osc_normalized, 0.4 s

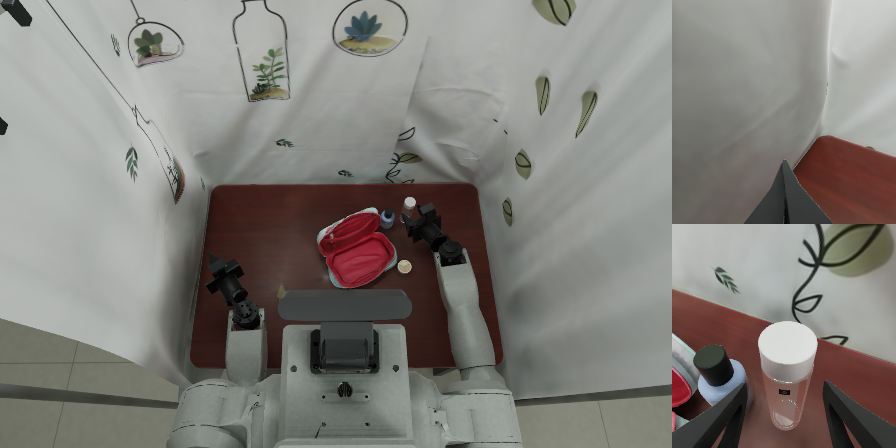R 613 -239 93, 84 42 -34, 44 -90 0, 56. L 430 360 217, 83 56 -7, 56 -83 -4, 0. Camera 5 10 1346, 41 0 -91, -2 -100 -1

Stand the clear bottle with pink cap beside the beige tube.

[0.090, 0.051, -0.025, 0.006, 0.003, 0.007, 0.46, 0.000, 0.000, 0.000, 0.000, 0.000, 0.000, 1.00]
